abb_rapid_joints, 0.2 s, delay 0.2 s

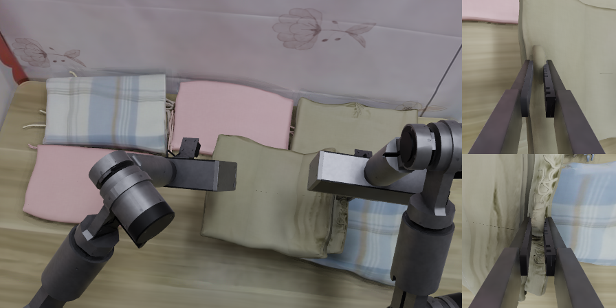R joints 135 -107 -93 -98 -14 132 8, 386 -186 175, 19 4 -98, -9 -99 -6, 9. L joints -104 -114 143 -111 11 108 -44, 417 44 173, 39 -32 -86, -16 -95 28, 9. Camera 67 -9 964, 44 2 -90, 5 -100 0
T_ROB_R: MoveAbsJ [135.3,-106.9,-93.0,-97.5,-13.6,132.1,8.4], vmax, fine, tool0;
T_ROB_R: g_MoveTo 9.4;
T_ROB_L: MoveAbsJ [-103.6,-113.8,142.7,-110.6,11.4,108.0,-43.5], vmax, fine, tool0;
T_ROB_L: g_MoveTo 9.3;

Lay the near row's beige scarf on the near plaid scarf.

T_ROB_R: MoveAbsJ [132.4,-94.4,-87.2,-107.0,-9.4,138.7,-1.6], vmax, fine, tool0;
T_ROB_R: g_MoveTo 0.0;
T_ROB_L: MoveAbsJ [-100.9,-121.7,149.1,-95.9,15.0,96.2,-51.3], vmax, fine, tool0;
T_ROB_L: g_MoveTo 0.0;
